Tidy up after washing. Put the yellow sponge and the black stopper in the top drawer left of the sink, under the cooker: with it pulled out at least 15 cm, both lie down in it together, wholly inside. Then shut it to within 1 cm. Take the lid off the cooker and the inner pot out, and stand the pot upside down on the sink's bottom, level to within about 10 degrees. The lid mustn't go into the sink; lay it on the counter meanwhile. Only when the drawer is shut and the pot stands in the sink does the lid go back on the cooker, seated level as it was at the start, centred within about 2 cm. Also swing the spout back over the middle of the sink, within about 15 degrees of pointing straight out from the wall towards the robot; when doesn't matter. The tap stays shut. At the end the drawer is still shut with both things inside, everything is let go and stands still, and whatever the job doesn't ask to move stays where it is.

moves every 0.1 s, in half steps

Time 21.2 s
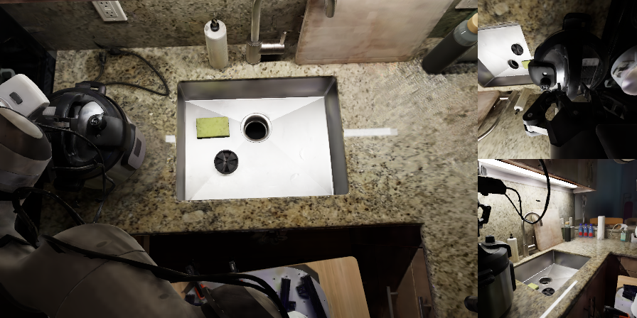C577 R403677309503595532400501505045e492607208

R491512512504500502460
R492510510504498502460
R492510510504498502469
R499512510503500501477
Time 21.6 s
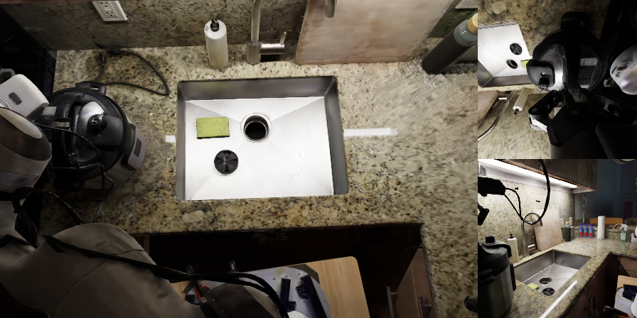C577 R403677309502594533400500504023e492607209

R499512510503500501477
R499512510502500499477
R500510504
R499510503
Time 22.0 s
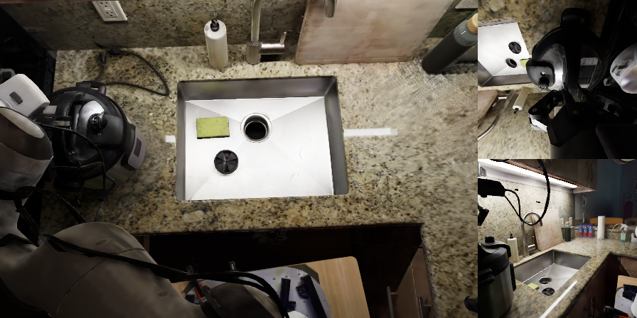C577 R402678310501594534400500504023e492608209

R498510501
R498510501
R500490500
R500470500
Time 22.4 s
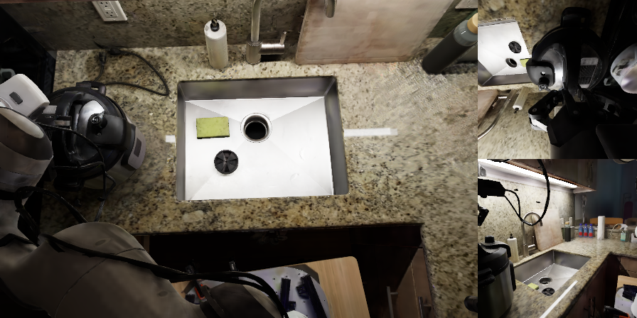C577 R403678310502594535400500505023e492607208

R513440483502500503490
R526412465504500507490
R547386443509500511490
R567362419514498515490
R559374424513498513490
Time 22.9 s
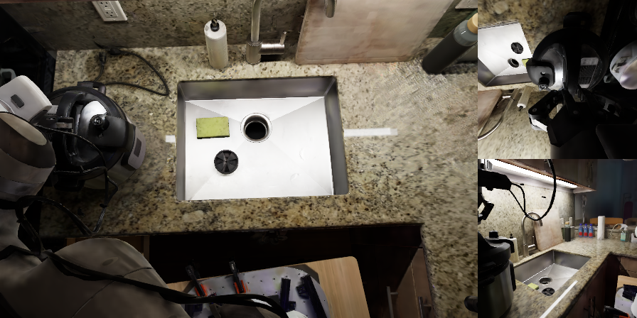C577 R407671307500593537400498507023e496605202

R563374415516496514490
R564378414517494516490
R560388421515492517490
R554394427515492517490
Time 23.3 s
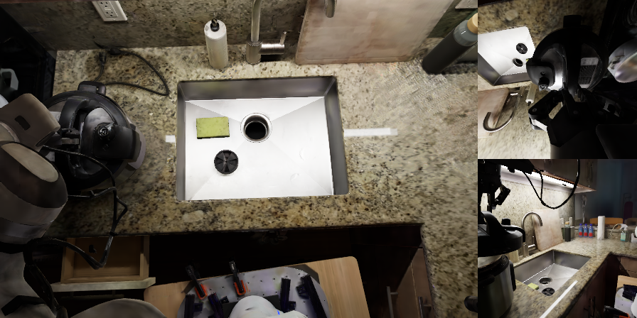C577 R415660298497591542400494508023e504603188

R536414445513492513490
R518432461509492511490
R502446473508490509490
R494452483505490509490
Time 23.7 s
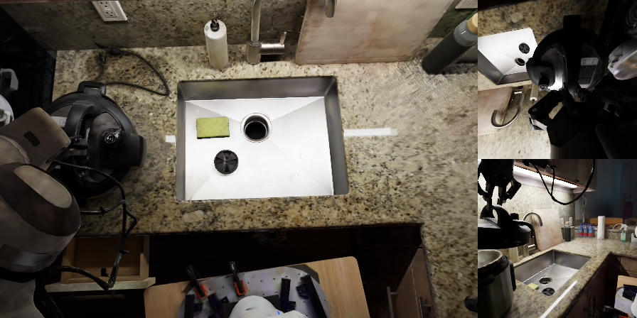C577 R420657293496590544401492508023e508603180

R490452487505490509490
R490448487505490509490
R493450488505492509490
R496460490503496505490
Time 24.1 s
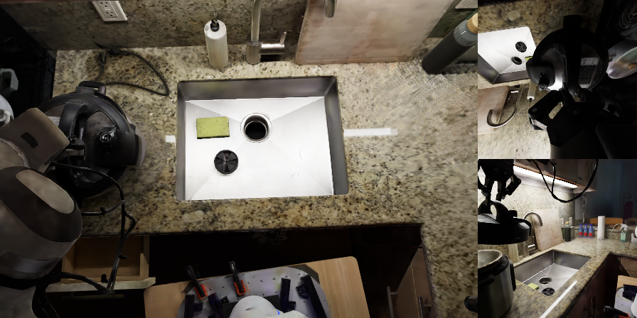C577 R419653292492589545401488504023e510603178

R499476494
R498492501
R499506506
R499510506
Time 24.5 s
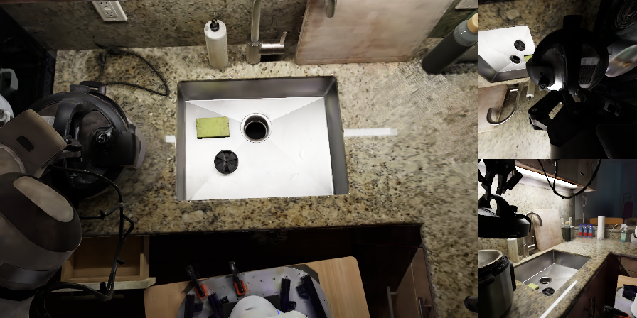C577 R419650291490588547401487503023e511603176

R499510506
R499508506
R500504504
hold
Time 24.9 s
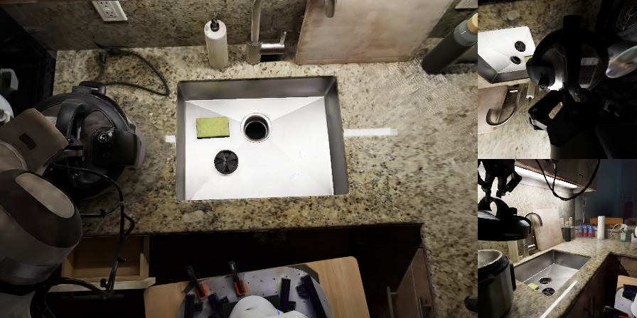C577 R419652292491589546401488503023e510603177

R498494501
R497494499
R497496499
hold
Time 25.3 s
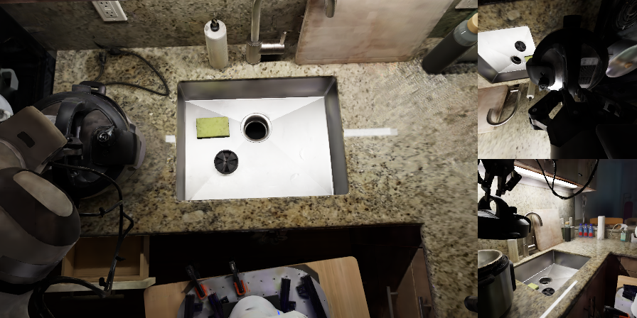C577 R419651292491589545401488504023e510603177

hold
hold
hold
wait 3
R514504515e500500500
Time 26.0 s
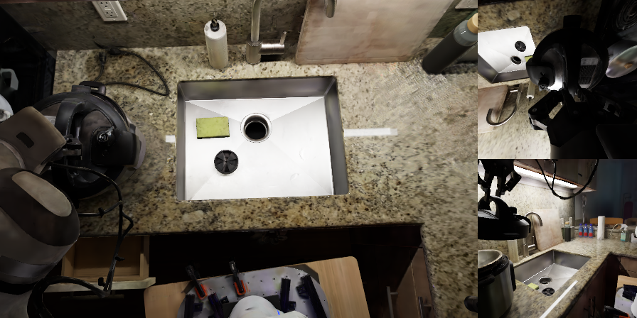C577 R419651292491589545401488504023e510603177

R551520553500506500490e498500508
R614546609499514498490e494498520
R693578665497522499490e492498533
R663570639498516501490e494498529
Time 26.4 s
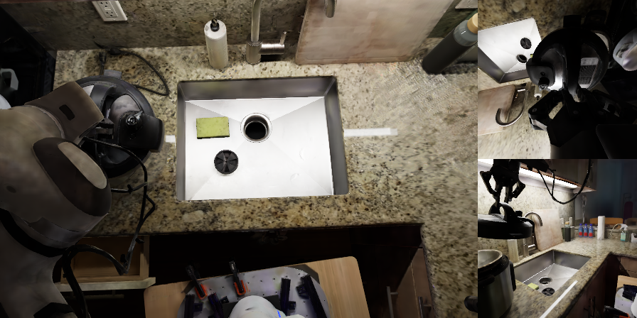C577 R435656307496589545401489513023e508603180

R724590654498520501490e497498537
R789610649498526501490e505498542
R728586604501520502490e508498528
R807608595500526500490e514500534
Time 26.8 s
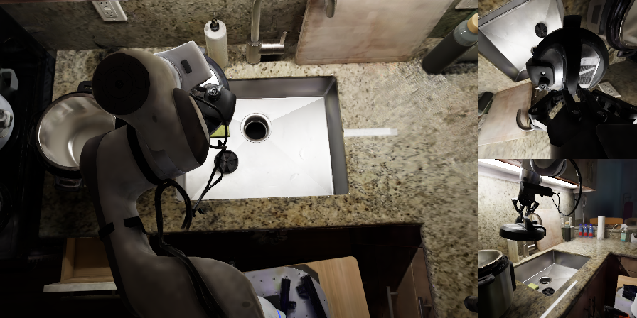C577 R475669329504590543404491527023e508602187

R704576549501516502490e512500519
R785598532503526501490e516500523
R699570511503518501490e515500512
R796598485503526498490e523500519
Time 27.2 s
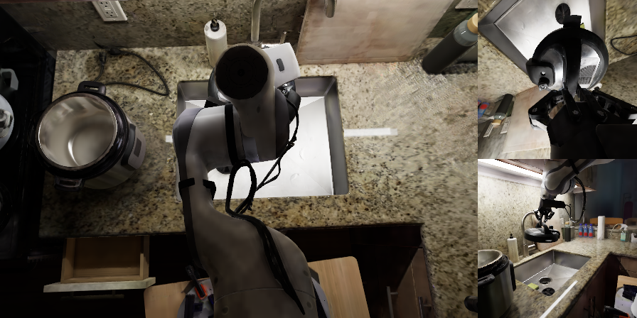C577 R516682336511591541409492541023e510602192

R710572479504518500490e518500510
R791596439503528498490e527502514
R701572445503518498490e520500506
R761590398502526496490e529502508
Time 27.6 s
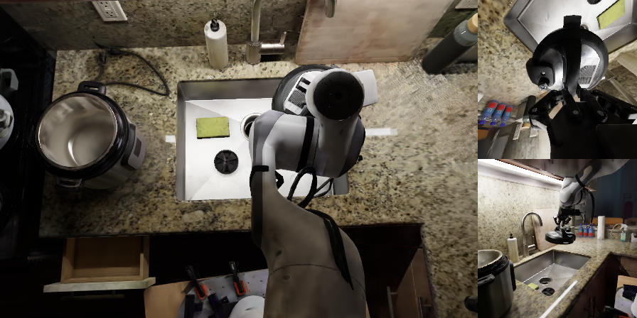C577 R557694329518591538416494554023e514603196

R675566418502518496490e520500502
R721580371503526493490e527502502
R737588331502530492490e532502499
R674570363503522493490e523502495
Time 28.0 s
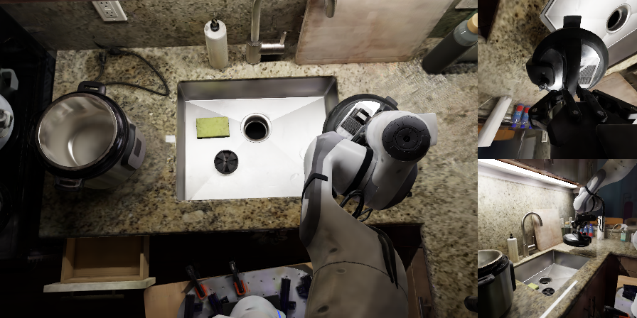C577 R588703314525590535424496565023e518603198

R663570346500522493490e525502494
R620558363501518494490e519502493
R582542393504512495490e513500490
R541526433505506497490e505500490
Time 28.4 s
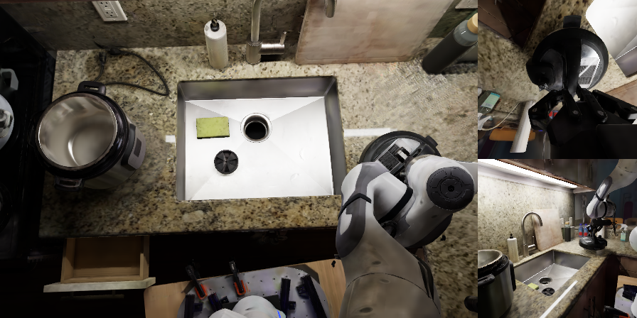C577 R614713291532590529433500574023e523604198

R506512471
R485504498505498497490
R479500504505496497490
R479500504503496498490
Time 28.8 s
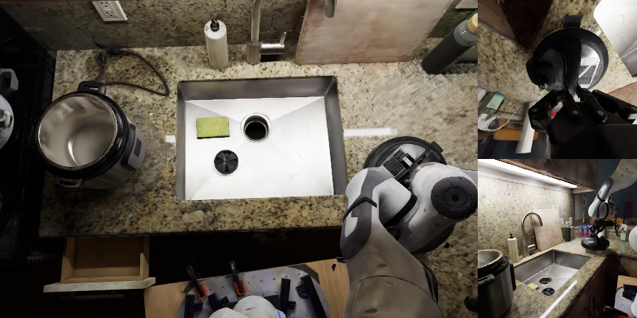C577 R617714288533590529434500575023e523604198

R479502501
R483500499
R489496497
R494492494
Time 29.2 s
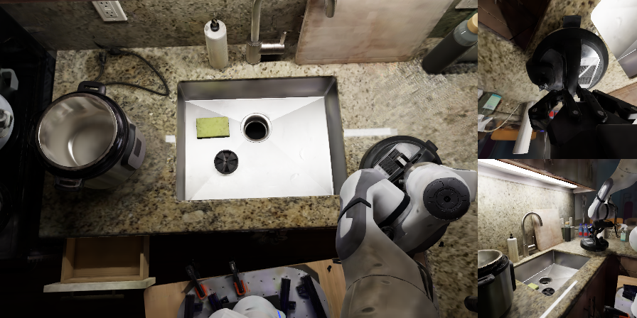C577 R615715289533589530433500574023e523604198

R499492494
R501494494
R502498496
hold
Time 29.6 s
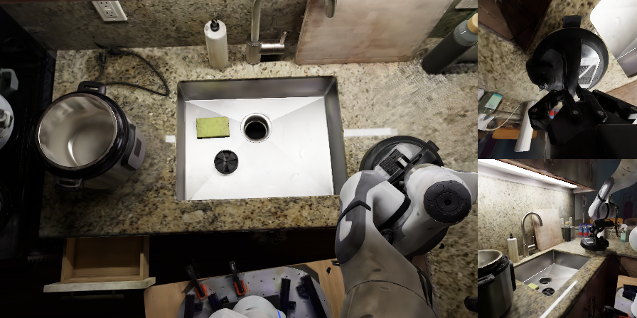C577 R615714288533589531433499574023e522603197

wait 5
R503502501
hold
hold
hold
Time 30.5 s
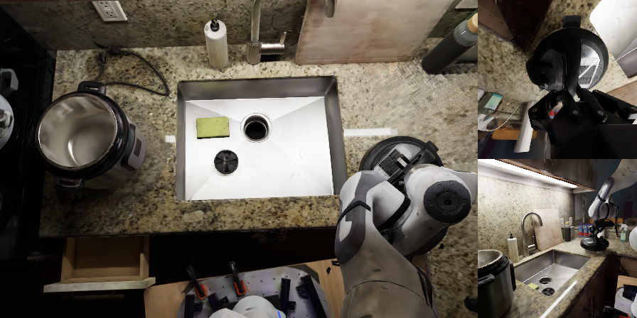C577 R615714288533589531433499574023e522603197

R503500501
R504500502
R518502515496500505490
R531504528490500511490
R550512547483500518490
R564522566480502524490
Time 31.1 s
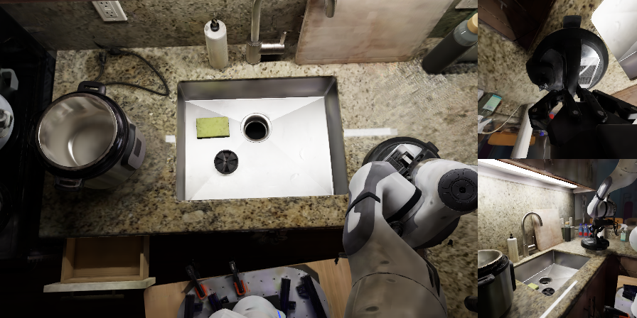C577 R618714289528593525433501574023e524604200

R554522561485502518490
R541544552491502512490
R525564536495500508490
R508568521498500508490
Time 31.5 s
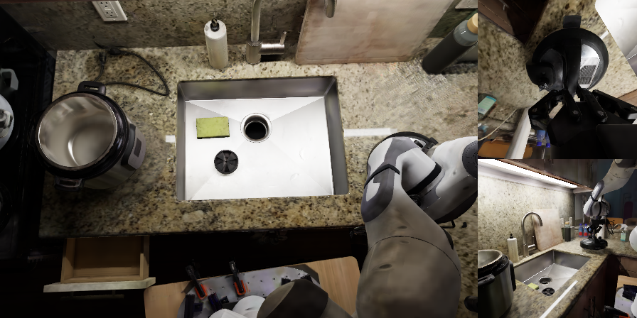C577 R623719295523595518432502574023e530608210

R501560513501502506490
R501544513
R502532515
R501520513506502501490
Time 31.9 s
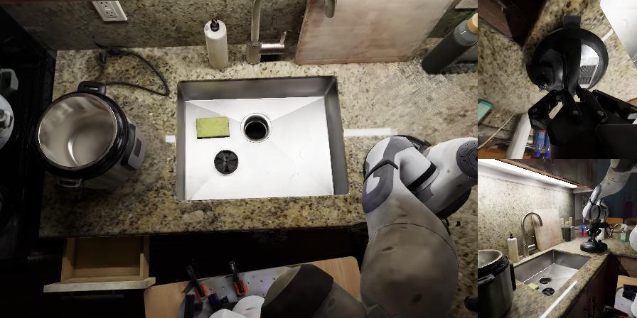C577 R624725295522596517432502574023e533610214

R498514513
R497512511506502501530
R497512511506502501530
R497512511506502501530
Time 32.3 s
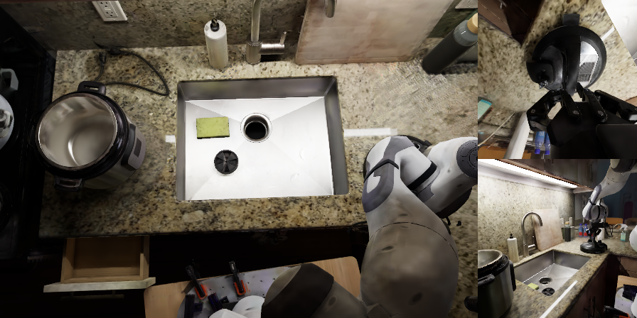C577 R625724296523595518432502574035e533610214

R491520505503502505522
R488526500500502504513
R489526497500502504505
R492522495
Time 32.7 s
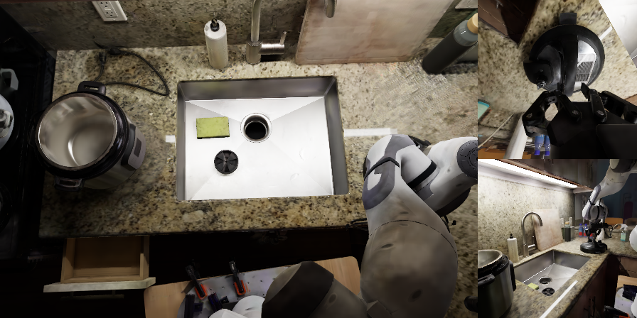C577 R624725297522596519433500574052e533610215

R495516496
R500506496
hold
R501496497
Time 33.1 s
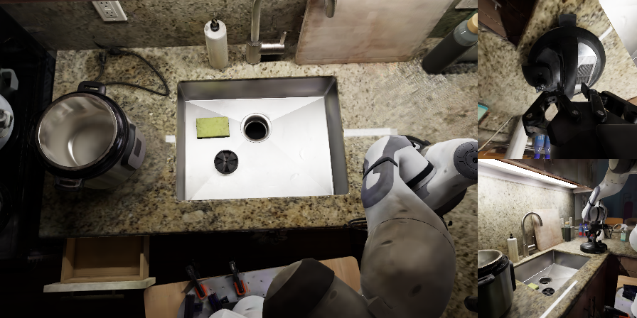C577 R624728297521596519433500575052e533610216

R501496497
R499496498
R494474494
R488450488
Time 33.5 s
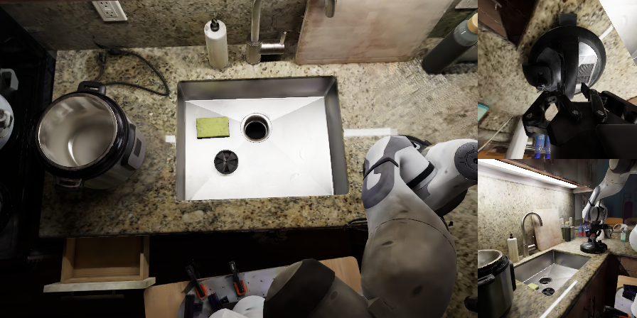C577 R624727297522596520433500575052e533610215

R479412480500498500516
R468382470498498501516
R464378464496500500533
R464388461496502500524
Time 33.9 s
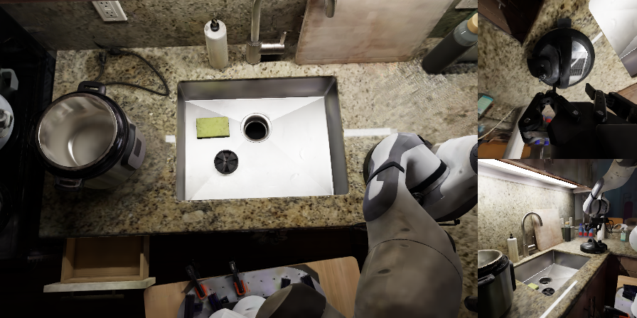C577 R622715296522595522432499573071e529607209

R473428463494504501517
R481466469494504501508
R488492477494506501500
R495504480494506501500
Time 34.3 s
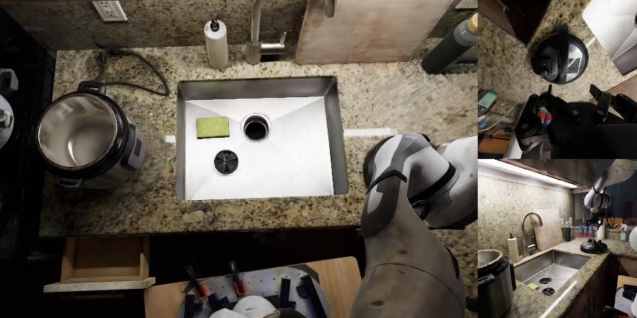C577 R619705294521595523431498572088e525605202

R496506482493506500500
R497502483493506500500
R499500487494506501500
R498496492
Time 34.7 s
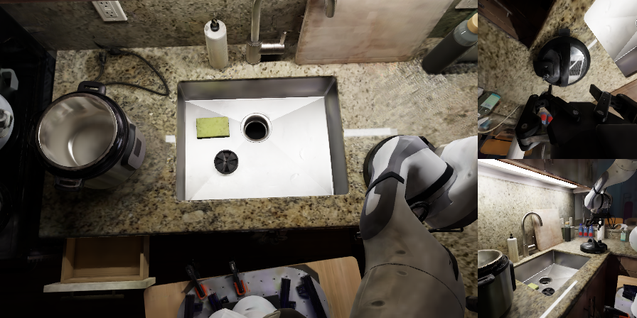C577 R619706292522596520433500574088e525605202

R498494497
R498494501
R498496504
R500498504
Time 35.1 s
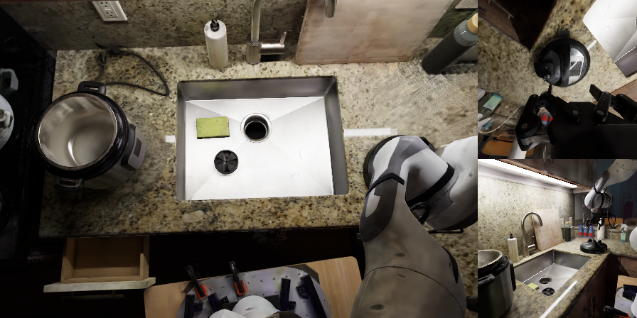C577 R619705292521596519433500575088e525604201

hold
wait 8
R499504506500498500500e502500503
R492508514499492498500e502502508
R482514528497484499500e504504514
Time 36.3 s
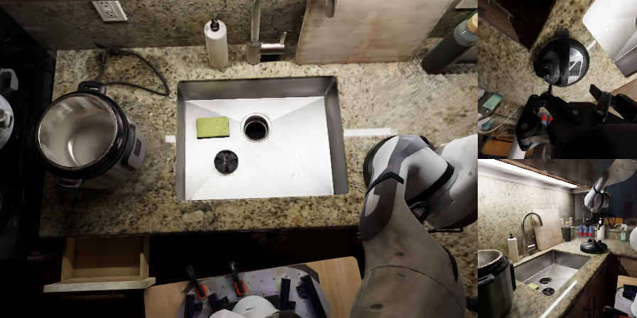C577 R618705292521596519433500574088e525605202

R469522545496472500500e506506525
R454530563494460499500e507508534
R439538580493450500500e508512544
R422546595494442501500e508514551
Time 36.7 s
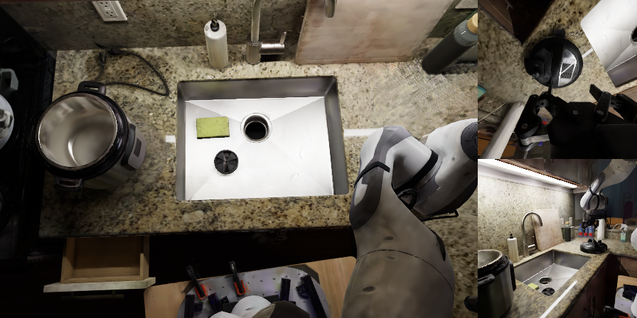C577 R611709300519597518421504561088e525605205

R408554606493434504500e508518559
R397560611493428504500e508520566
R384566613493420504500e505524570
R369570616493416504500e503528573
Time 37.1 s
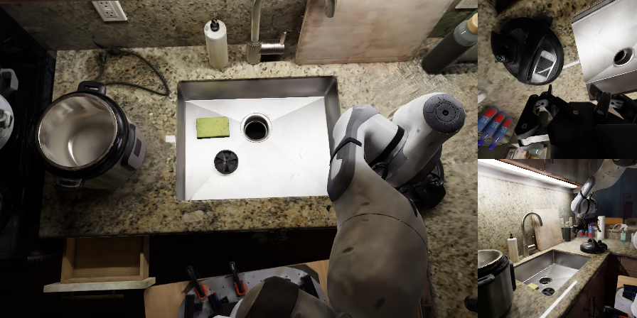C577 R595718315511598518404505529088e525608214

R355576615494412506500e498530577
R344580612495408508500e494534579
R333584607498404508500e491538581
R325586601498404508500e486540581
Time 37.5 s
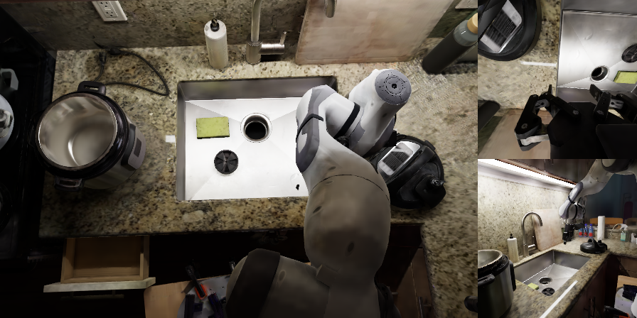C577 R574728329502598517401504489088e524612223

R317588591501402509500e481544580
R310588581502402511500e477546577
R306588570503404512500e472548573
R307586557506406513500e470548570
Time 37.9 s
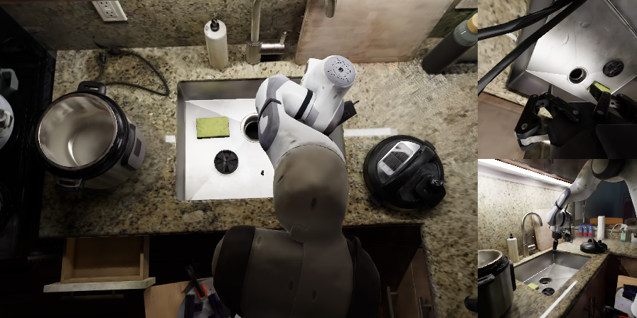C577 R540742341489599512421499438088e519618235

R308584547507410515500e467550565
R313582535507414515500e465550561
R319578527508418516500e465550557
R328574519509422515500e465548550
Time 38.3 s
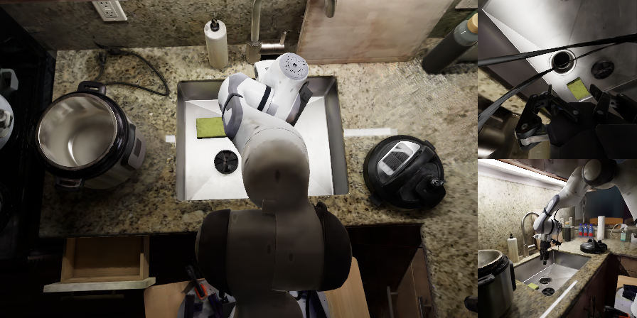C577 R511755345479598506455496411088e513625243

R340568511510428517500e466546544
R355560505510436517500e469542538
R371552500509444518500e472538534
R388544498508452516500e477534528
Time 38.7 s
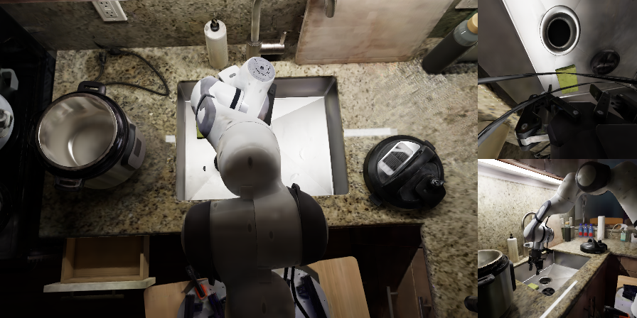C577 R489764344472596500487496401088e507630249

R407536498509460515500e481528523
R430526501508470514500e487522517
R453518503507480512500e493516511
R474508507505488509500e500510507
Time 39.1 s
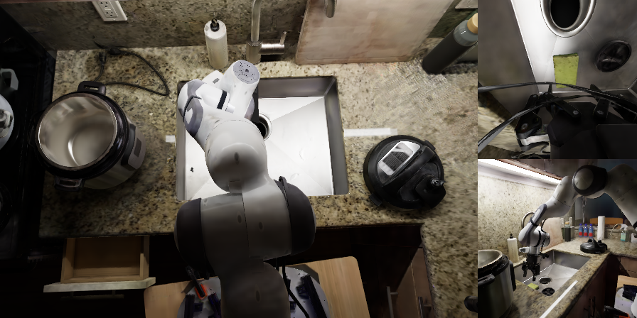C577 R479768342469595497502498400088e504633251

R486502508505494509500
R494498509504498507500
R494498506504500507500
R494498506504500507500
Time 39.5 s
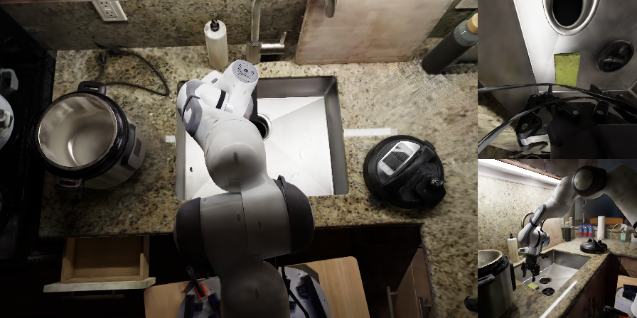C577 R478769343469595497504498400088e504634251

R494498506502500508500
R496500505503500505500
R498500504
hold
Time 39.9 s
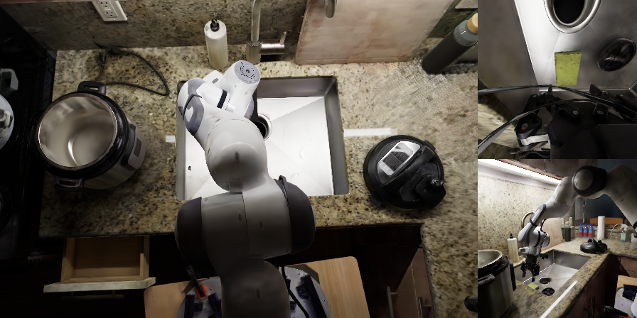C577 R478768343467594498504499400088e504634252

hold
hold
hold
hold
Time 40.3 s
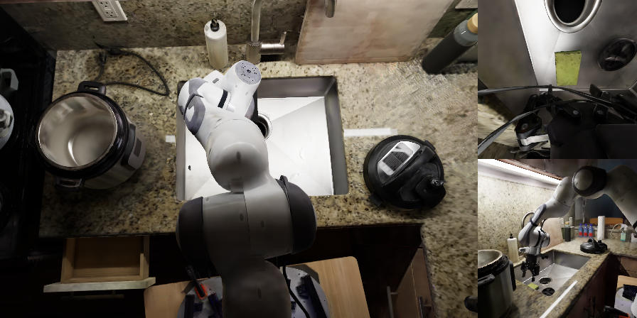C577 R478768343466594498504500400088e505634252

hold
hold
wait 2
R502516499
R502534499500498500500
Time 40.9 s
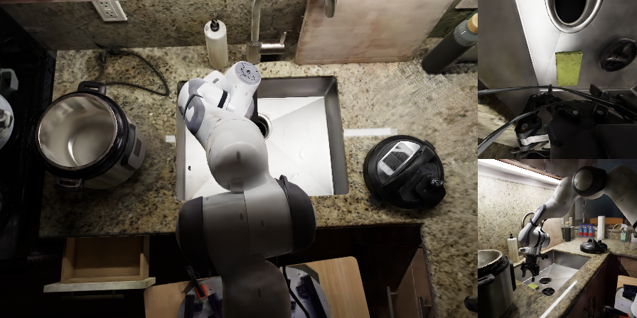C577 R478769343466594499504500400088e505635252

R499552498500496500500
R500564500498494501500
R498568504498494501500
R498568508501494502500
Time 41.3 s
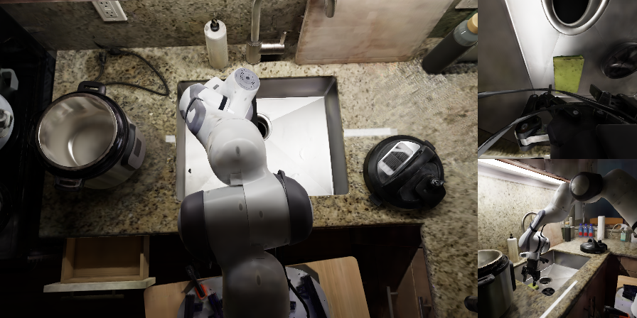C577 R478778342467594497506499400088e505639255

R499554510
R499542510
R499530510
R497522511
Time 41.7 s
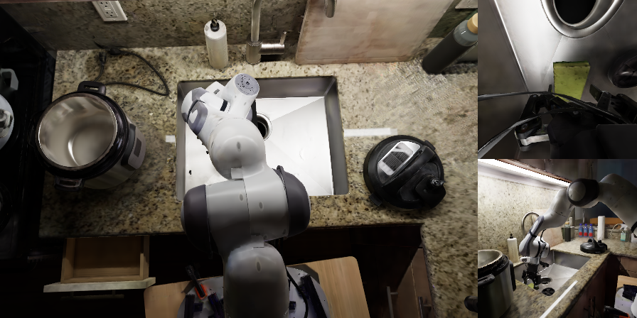C577 R478785342467594497508500400088e505643258

R498512508501498502460
R498506508501498502460
R497502507501500502460
R499500506501500502460
